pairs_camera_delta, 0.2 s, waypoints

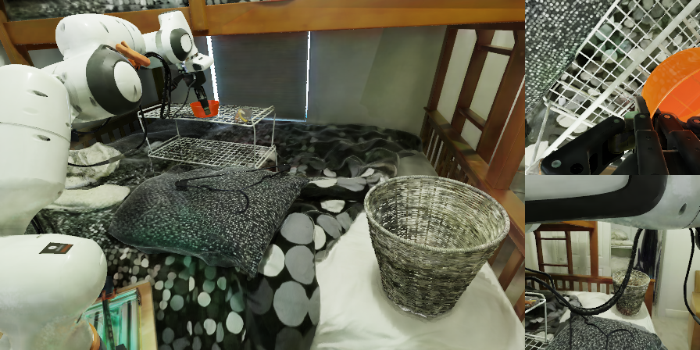R -218 -251 1045, 20 73 65, -33 -58 75, 4. Camera 629, -5 -87 -48

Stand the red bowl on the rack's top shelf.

position x=-1 y=-8 z=+3 rotation rx=+1.1 ry=+0.0 rz=-0.4 grip=-4
